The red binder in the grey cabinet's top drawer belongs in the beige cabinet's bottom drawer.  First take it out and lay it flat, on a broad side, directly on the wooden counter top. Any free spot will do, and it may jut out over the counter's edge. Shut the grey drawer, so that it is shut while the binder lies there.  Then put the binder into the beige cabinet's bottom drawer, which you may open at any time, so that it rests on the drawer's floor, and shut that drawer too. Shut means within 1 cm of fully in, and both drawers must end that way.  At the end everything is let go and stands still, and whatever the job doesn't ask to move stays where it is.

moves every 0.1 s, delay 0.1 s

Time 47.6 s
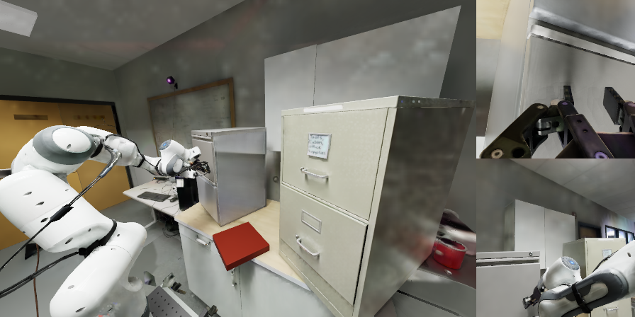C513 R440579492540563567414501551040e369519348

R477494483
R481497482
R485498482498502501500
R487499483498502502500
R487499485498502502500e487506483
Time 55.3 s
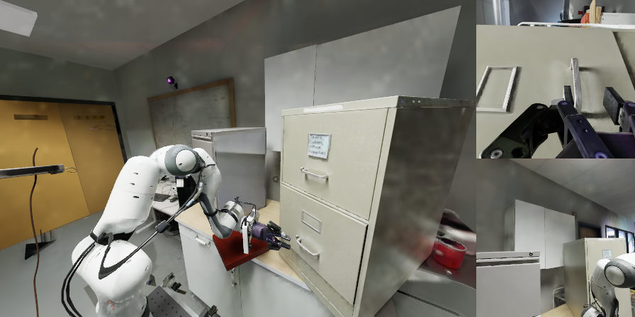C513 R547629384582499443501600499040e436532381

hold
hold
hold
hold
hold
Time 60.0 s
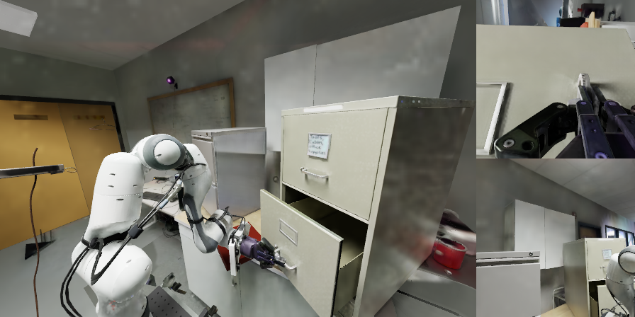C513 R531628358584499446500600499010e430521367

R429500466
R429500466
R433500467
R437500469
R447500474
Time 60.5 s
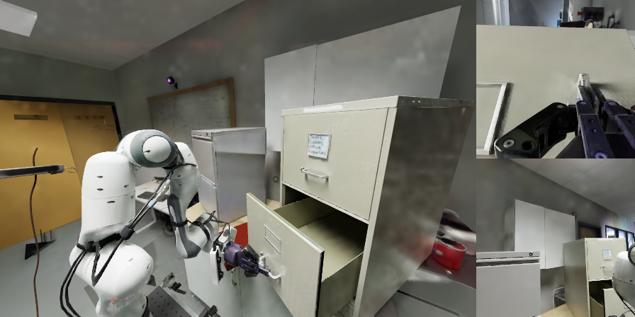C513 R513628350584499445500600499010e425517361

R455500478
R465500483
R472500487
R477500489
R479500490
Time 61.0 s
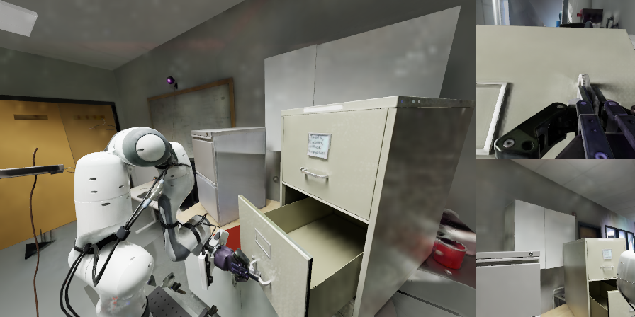C513 R509628348584500445500600499010e422515359

R479500490501502500530
R479500490501502500530
R480500491501502500529
R488496496501501499519
R498493500500500498510
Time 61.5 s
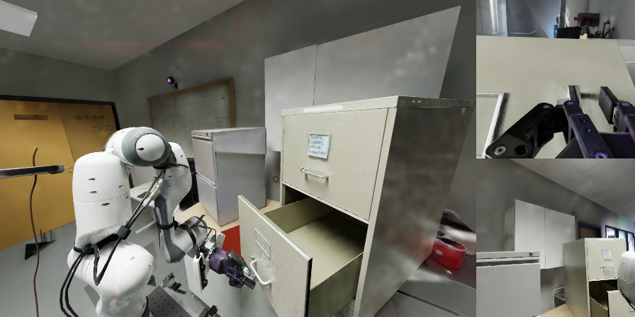C513 R503630345583501444498600500040e421515358

R503492501
R504494501
R504497501
R503499501
R503500501
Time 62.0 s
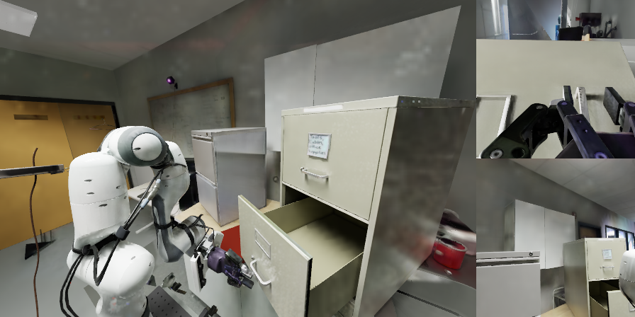C513 R503628345583500444500600500040e420514357

R503501501
R503501501
R493503512
R483505523
R474508533
R476507530
R481511533498499500536
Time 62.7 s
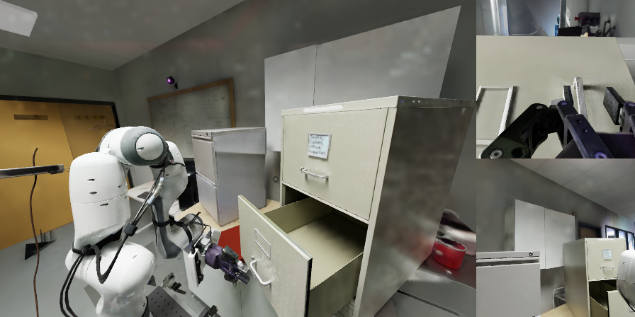C513 R497629352583501444500600501040e419515360

R485515535498499500536
R486518540498499500533
R489516534498500500523
R491518536497500499514
R493520537497499499500
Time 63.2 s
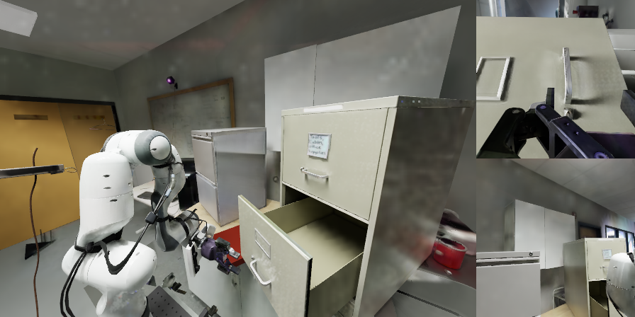C513 R492633366585501447499600501076e417519370

R494523542497499499500
R495520534
R492521536497499500500
R489521537498498500500
R486522541498497500500
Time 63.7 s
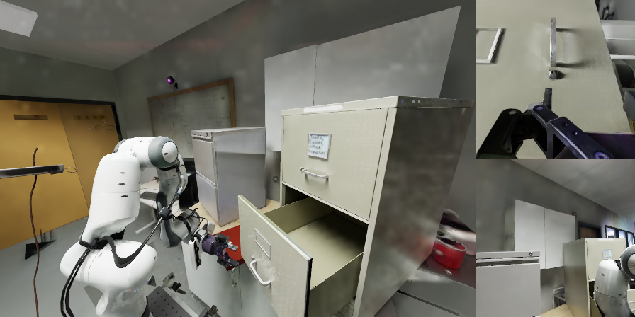C513 R491638379586501449499600500076e416524379

R487518534498497500500
R483518533498496500500
R479517533499495501500
R475518537499494501500
R478515530499495501500
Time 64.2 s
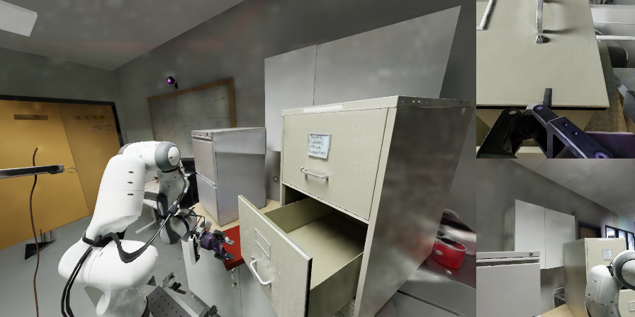C513 R485643393590502456498600501076e414529385

R475515529499494501500
R472516528499494501500
R468517530499493502500
R473515524499494501500
R471517524499494501500
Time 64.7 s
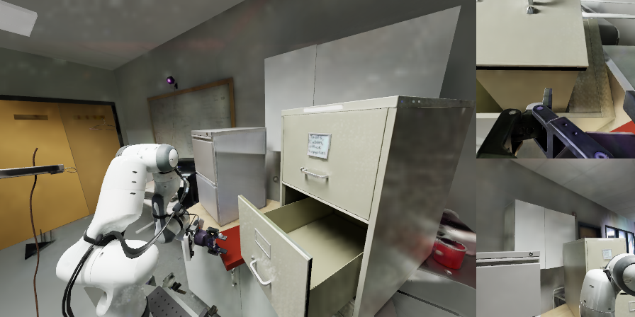C513 R476647405594504466496600501076e409531389

R470519524499493501500
R466522526499492501500
R471519520499494501500
R470522519499494500500
R469525520500494500500
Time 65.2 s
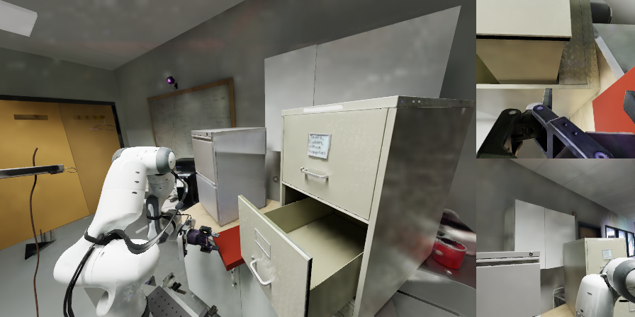C513 R464653415597507477493600500076e404535393

R466528522500493500500
R472525517500494500500
R476530518500492499500
R481535521501490498500
R484539524501488497500
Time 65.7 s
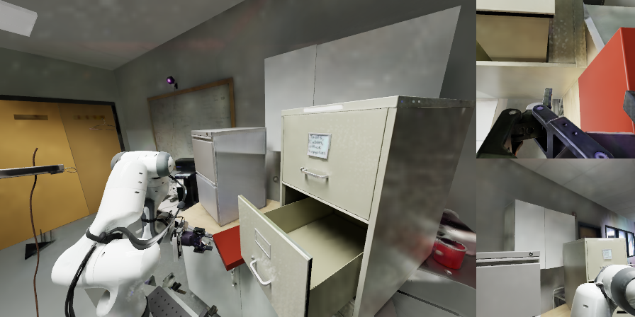C513 R456659422599508486492600498076e400540397

R488536521501489497500
R495535518501490496500
R501532515502491496500
R504529514502491496500
R506526511502492496500
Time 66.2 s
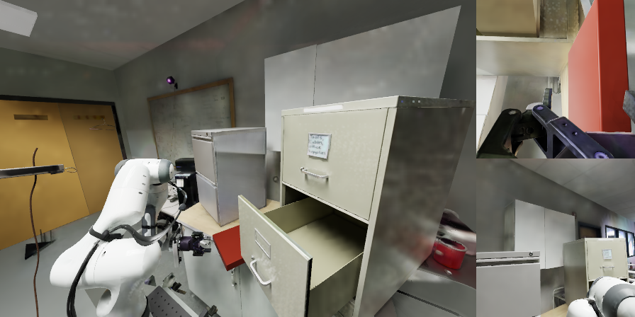C513 R454670429600505499495600498076e397550403

R505523509501493496500
R504520508501494497500
R502518507501495497500
R502517506502495497500
R502516506502495497500
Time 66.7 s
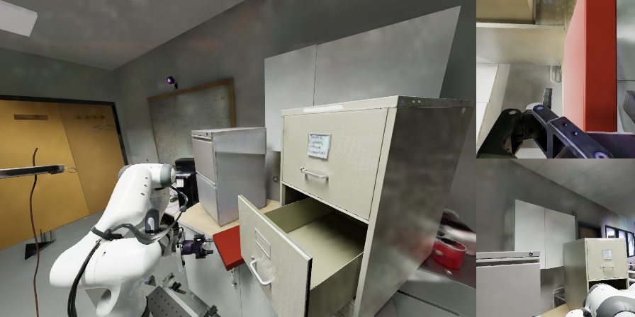C513 R455674432600502505498600498076e396555406

R502517505501495498500
R502515503501496498500
R501512501501497499500
R501510500501497499500
R500508500
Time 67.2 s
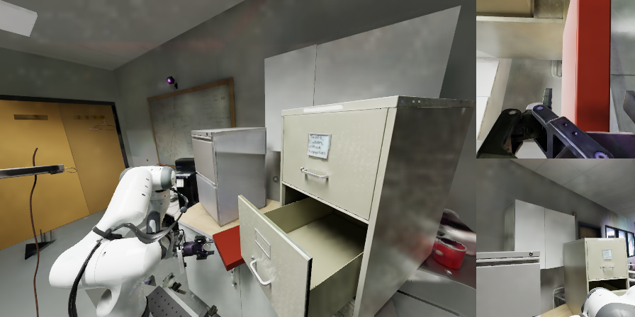C513 R456676433600501507499600499076e395558407

R500508500
R500508499
R500507499
R500506499
R500503500
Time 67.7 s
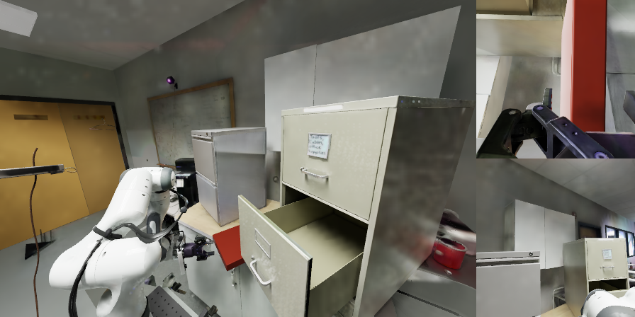C513 R456678433600500509500600499076e395559408

hold
hold
hold
hold
hold
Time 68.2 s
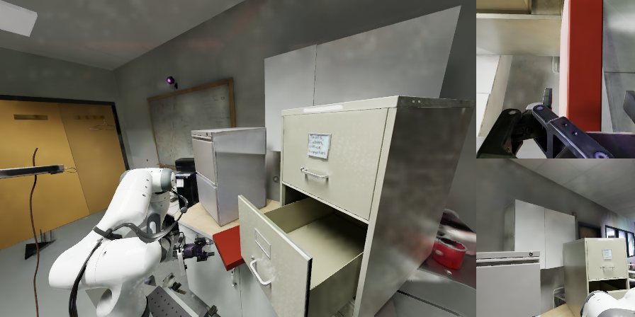C513 R456678433600500510500600500076e395560408

hold
R509499499
R518499498
R526500498
R530502496
R530505494
R528507493500501503500
R522508493500501504500
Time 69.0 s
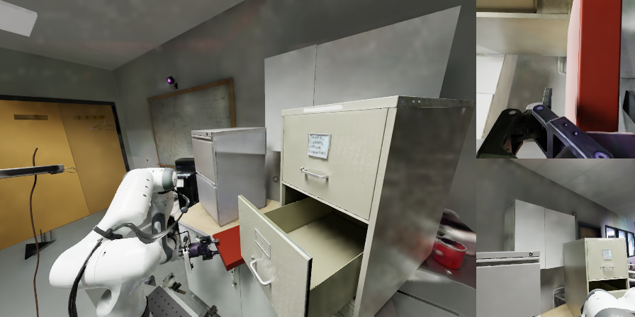C513 R466676434599496510504600500076e397560409

R517509494500501504500
R511509495500501504500
R508509495500501504500
R505509495500501504460
R504509495500501504460
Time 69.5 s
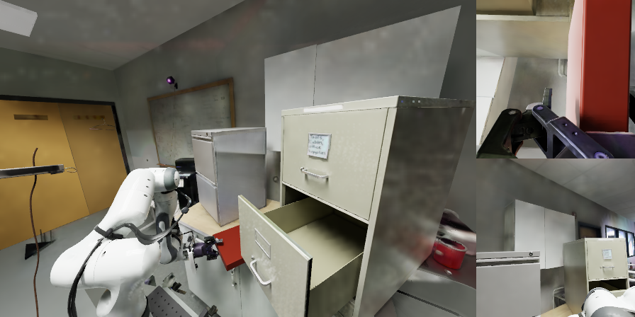C513 R470676433599496509504600500068e400560409

R503509496500500504460
R503509496500500504460
R504507496500501504460
R504502496500501502460
R503502496500501502460
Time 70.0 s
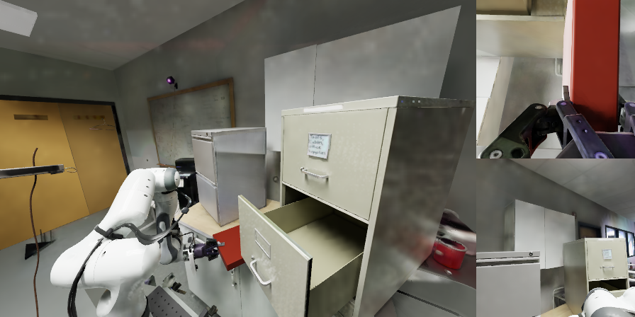C513 R470678433600498510502600500041e400560409

R502501497500501502460
R500501498500501502460
hold
hold
hold
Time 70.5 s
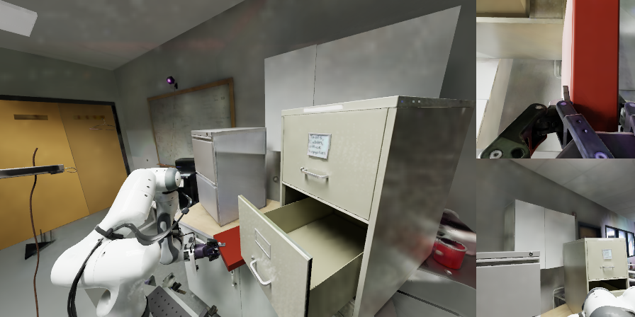C513 R471678432600499509501600500041e401560409

hold
R498492500
R499484500
R499461502497501503490
R499439503496502504490
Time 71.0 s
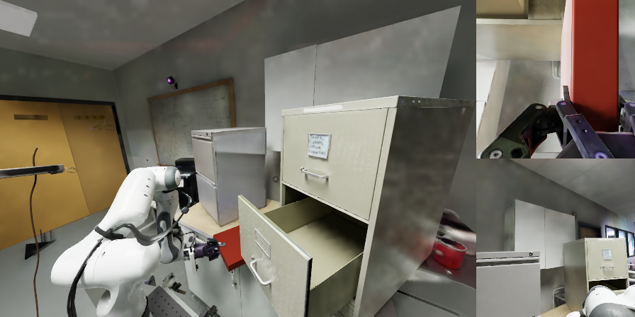C513 R471676432600503508497600499041e402553405

R500419505494503506490
R501426504495503502490
R502418502494504503490
R502415500492505504490
R501409500490507506490
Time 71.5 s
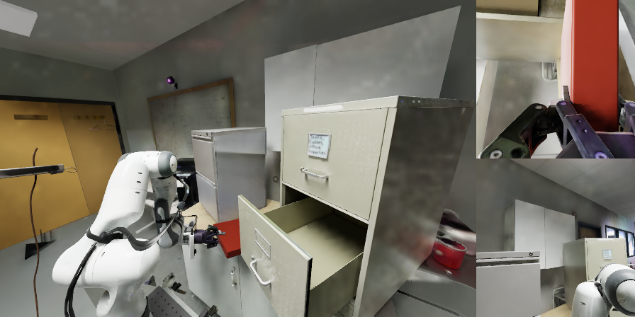C513 R471658435599514504486599492041e405535392

R501425500492505503490
R501421500492505504490
R501420500492504504490
R501413500491504505490
R500429500494503503490
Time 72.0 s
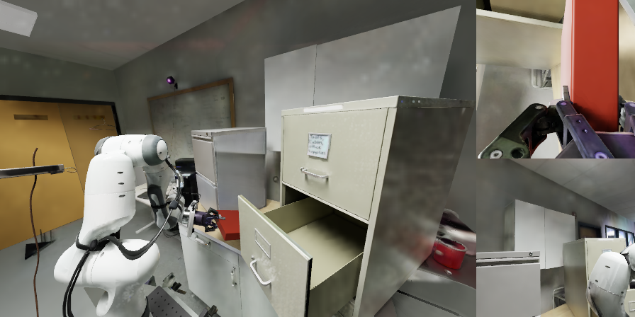C513 R472634437597525497475595483041e407519371

R500425500494502503490
R500423499493502504490
R500416500493502505490
R500408502493501505490
R500427502495501503490
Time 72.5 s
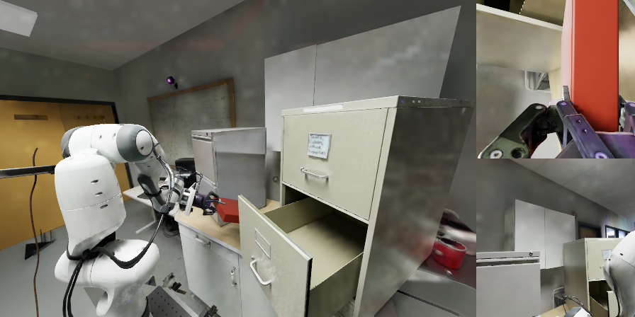C513 R472607438594534494465591477041e406511349

R500427503496500503490
R502426501495501505490
R504419501494501506490
R510411497493501508490
R509430496494501506490
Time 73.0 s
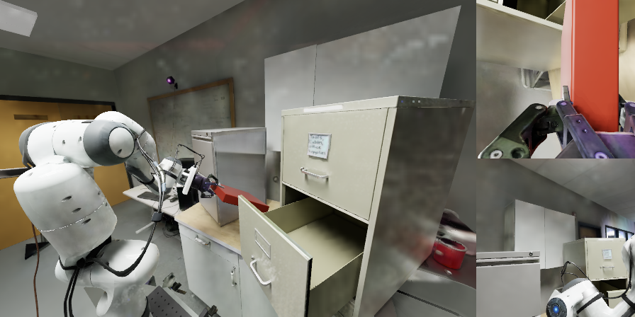C513 R473584438590543495457586472041e405509332

R512430490494502507490
R517433482492502509490
R522428476491503512490
R530428467490503514490
R535430460489503516490
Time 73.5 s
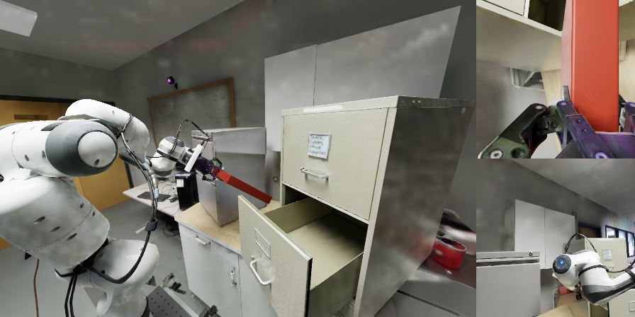C513 R481562430583556491445576466041e406510320

R534444460490503515490
R531456463490503514490
R527465467491503512490
R517475479492503509490
R517476480492503509490
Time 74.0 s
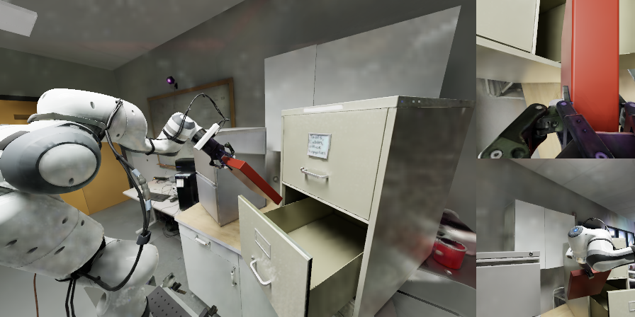C513 R494550415573567486433564462041e407512312

R519477479492502510490
R524474474492502512490
R520476479493502510490
R521476478493503510490
R521477477493502511490
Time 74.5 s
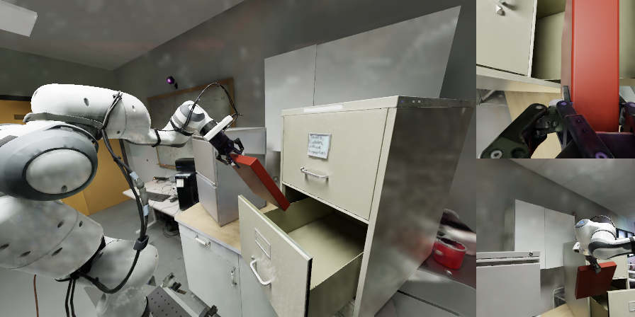C513 R502546406565574481427554460041e408512311

R522477476492502512490
R519479482493502510490
R518480486494502509490
R515482491494502508490
R513484494494502508490
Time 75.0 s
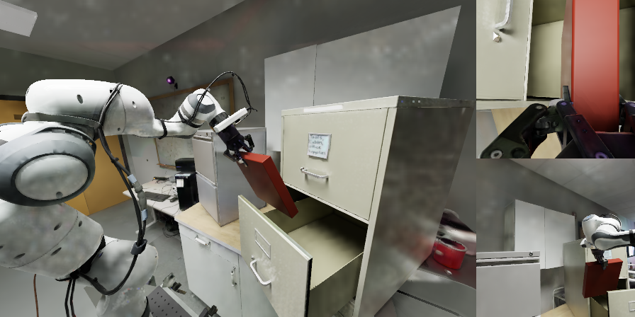C513 R510542395556580478421545458041e409512311

R511485496494502507490
R509485498494501507490
R507486500495501506490
R506486501495501505490
R505487502495502505490
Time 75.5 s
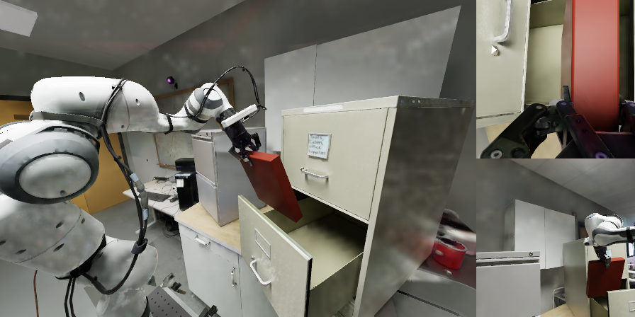C513 R514540391551583477418539457041e411512313

R504487502495502505490
R504487502495502505490
R503488504496501504490
R501488506496501503490
R499489508496501502490
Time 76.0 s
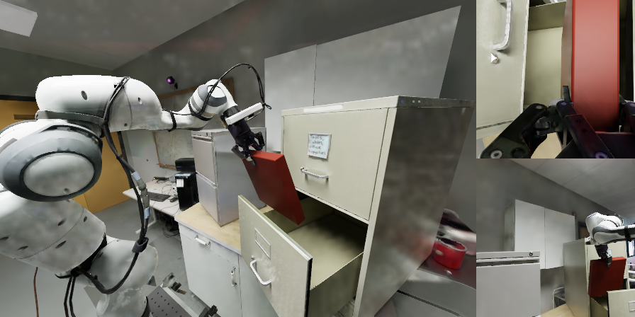C513 R516539388549584475417536457041e411511315

R497489509496501502490
R497490509496501502490
R497490509496501502490
R498489509497501501490
R499489508
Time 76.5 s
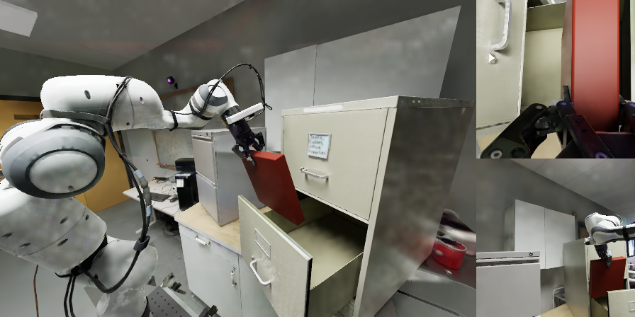C513 R516539389547584473416533456041e412511317

R500489506
R500491502
R500495499
R500498497
R500501497
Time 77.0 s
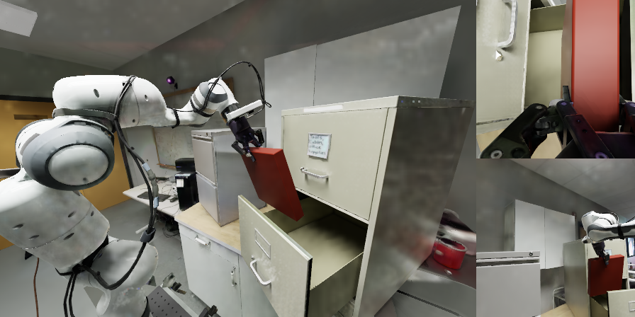C513 R516536391547583472416533457041e412510320

R500502498
R499503498
R499503498
R499503498
R499503498
R500503499
R500502500
hold
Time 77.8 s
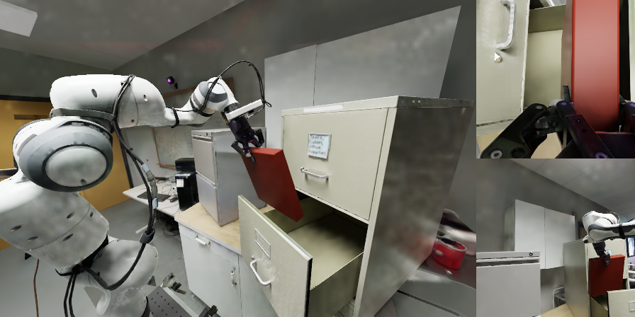C513 R515537390547584472416532457041e412511320

hold
R501500502
R501500502
R501499502
R511497491499500504490
R521494481498500508490
R530491471498500511490
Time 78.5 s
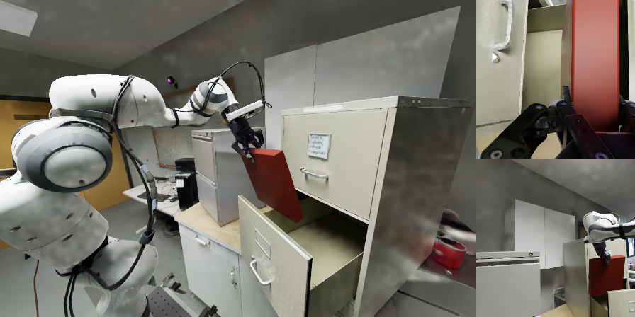C513 R517537388545585472415530456041e413511320

R526490476497501509490
R527490476496502510490
R526492476495502512490
R530493473495502514490
R524493480495502511490
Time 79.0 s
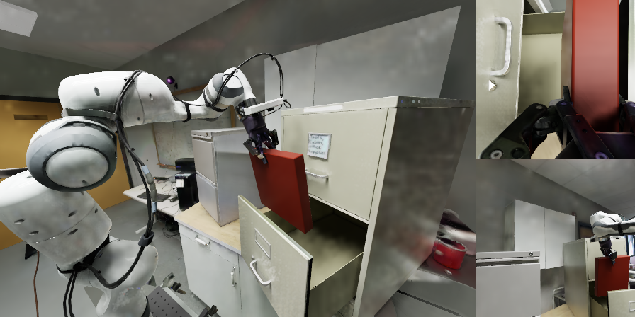C513 R527537377533590472412518455041e416511324

R525500480494502510490
R524508481494502510490
R525516478494502512490
R521526480495502510490
R516533485495502507490
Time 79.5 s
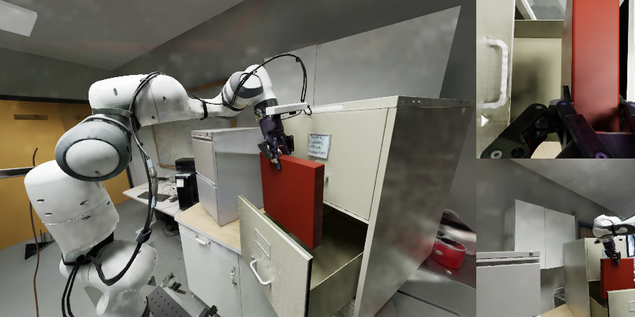C513 R536543368521593469411505455041e420511333

R512538492496501504490
R509529498498500502490
R505534499
R503537499
R501544499500501500490
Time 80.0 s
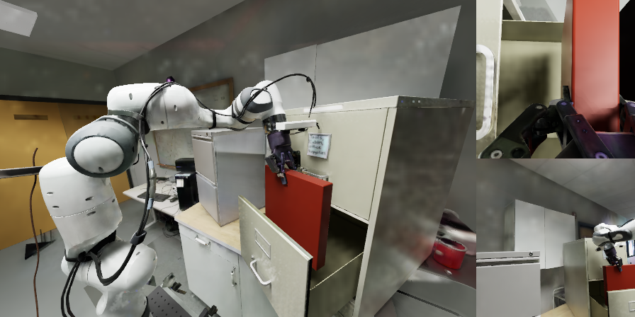C513 R538555367517592465411500455041e422511337

R500534498
R499535497
R499536496
R499541495
R499532494
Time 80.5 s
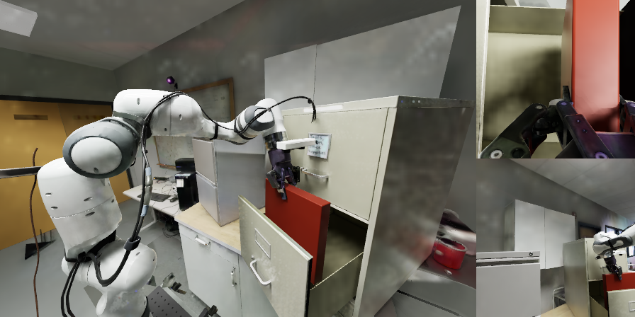C513 R539572368516592465411499455041e422511336

R499530494
R499526494
R500524494
R500522493
R500518492
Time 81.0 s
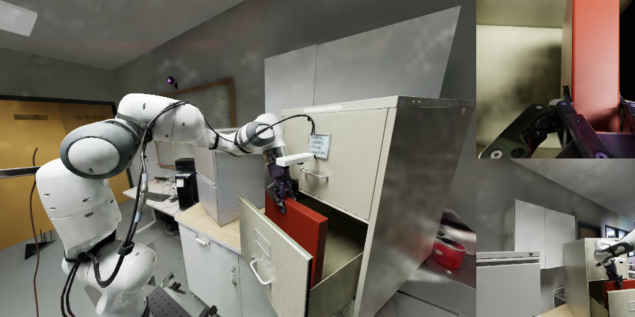C513 R538582368516592466411499454041e421511335

R501511492
R501508492
R501507493
R502507493
R502508492
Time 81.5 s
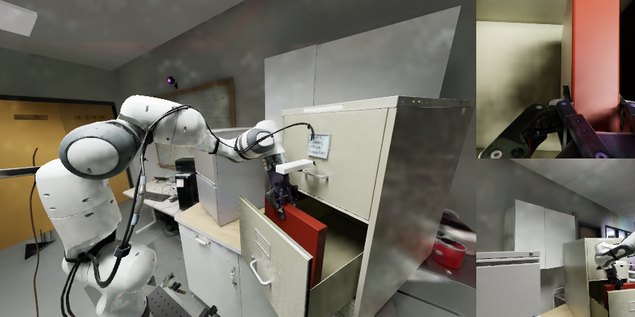C513 R538587368517593466411499454041e422511335

R502508492
R502507492499503499490
R502504492499503499490
R503501492499503498490
R503499493499502498490
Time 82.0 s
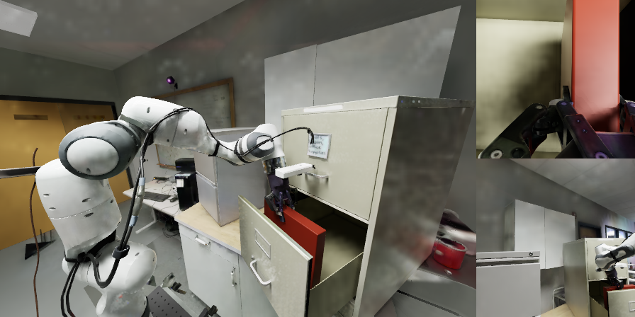C513 R538589368516593466411499455041e422511335

R503499492
R503499492
R502499493
R501499496
hold
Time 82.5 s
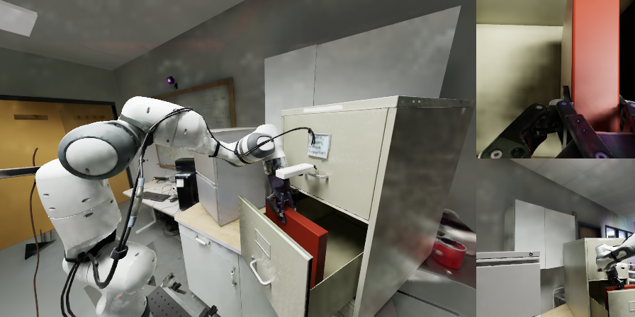C513 R539589366517592465410500456041e422511335

hold
R499499502
hold
hold
hold
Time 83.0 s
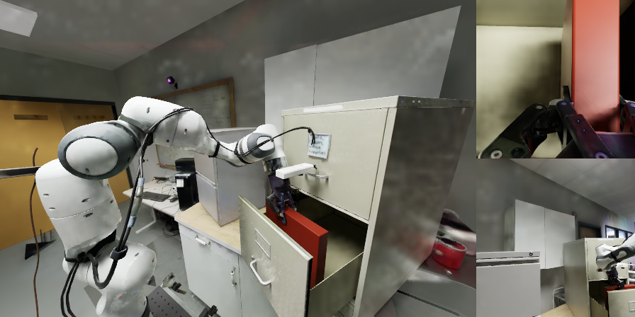C513 R538589366517592465410500456041e421511335

hold
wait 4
R500500500500500500523
R500500500500500500523
R500500499500500500523
R499502500500501501515
